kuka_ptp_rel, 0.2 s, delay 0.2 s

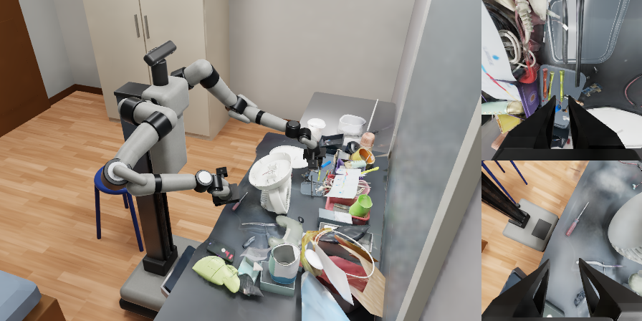R joints -2 78 -26 -141 -10 4 -62, 299 -110 108, -11 48 -87, 88 45 14, 49. L joints -25 27 -19 -78 -58 20 -73, 580 309 64, 23 13 -97, -96 -13 -24, 21. Camera 768 -1210 1123, -29 77 -56, 94 35 0

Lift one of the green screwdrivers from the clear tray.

R: PTP_REL {A1 3.05, A2 -2.73, A3 -0.81, A4 -0.05, A5 4.91, A6 6.37, A7 6.27}
R: GRIP(35.6)
L: PTP_REL {A1 -0.18, A2 -0.08, A3 -0.10, A4 0.18, A5 -0.12, A6 -0.13, A7 -0.15}
L: GRIP(21.9)
